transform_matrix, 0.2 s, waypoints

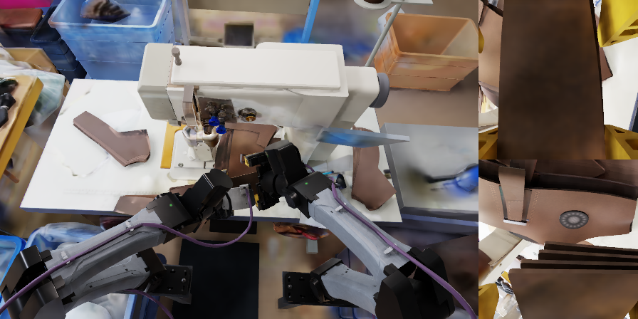R 253 -29 135, 41 48 -77, -77 -27 -58, 88. L 219 40 133, 61 -35 -71, -79 -22 -57, 60. Camera -94 7 864, 49 1 -87, 5 -100 2
right matrix: 0.491 -0.766 0.415 0.253 -0.833 -0.273 0.481 -0.029 -0.255 -0.581 -0.772 0.135; gripper: 0.088
left matrix: -0.043 -0.790 0.611 0.219 -0.908 -0.224 -0.355 0.040 0.418 -0.570 -0.708 0.133; gripper: 0.060

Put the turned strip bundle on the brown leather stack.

right matrix: 0.488 -0.775 0.401 0.247 -0.836 -0.284 0.469 -0.035 -0.250 -0.565 -0.787 0.133; gripper: 0.089
left matrix: -0.045 -0.787 0.615 0.220 -0.905 -0.229 -0.359 0.039 0.424 -0.573 -0.702 0.136; gripper: 0.040
